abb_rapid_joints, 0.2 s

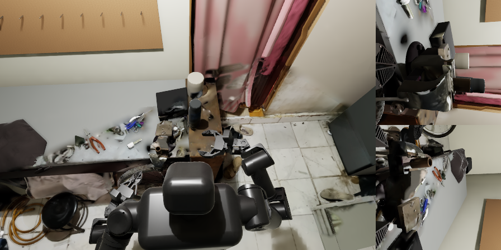R joints 2 -32 -6 -148 -26 55 56, 350 -64 222, 28 91 -30, 96 -30 0, 94. L joints 64 22 19 -125 24 -22 -31, 249 255 69, 84 -52 -14, -53 -85 0, 0. Camera -81 7 1175, 49 -2 -87, -5 -100 0
T_ROB_R: MoveAbsJ [1.8,-31.7,-5.8,-148.4,-26.4,55.5,55.9], vmax, fine, tool0;
T_ROB_R: g_MoveTo 94.4;
T_ROB_L: MoveAbsJ [63.5,22.3,19.0,-125.0,24.0,-21.9,-31.1], vmax, fine, tool0;
T_ROB_L: g_MoveTo 0.0;

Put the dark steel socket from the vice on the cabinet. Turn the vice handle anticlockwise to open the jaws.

T_ROB_R: MoveAbsJ [-0.9,-31.8,-2.1,-147.2,-26.0,55.5,55.6], vmax, fine, tool0;
T_ROB_L: MoveAbsJ [62.6,21.8,17.7,-123.8,22.8,-22.6,-30.9], vmax, fine, tool0;
